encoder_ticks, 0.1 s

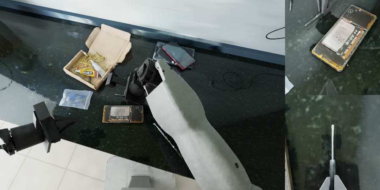R joints -4 -11 30 100 53 -39 79, 441 45 21, 6 42 -91, 99 -13 0, 4. L joints -39 39 2 -128 9 25 37, 319 194 109, 46 -65 -61, -81 -58 1, 0. Camera 240 -15 524, 38 0 -93, 2 -100 0
2005,1928,2393,3181,2651,1606,2942,4,1602,2489,2072,596,2149,2328,2472,0

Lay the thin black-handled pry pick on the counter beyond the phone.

2005,1930,2393,3173,2654,1607,2942,0,1603,2492,2070,594,2147,2335,2471,0
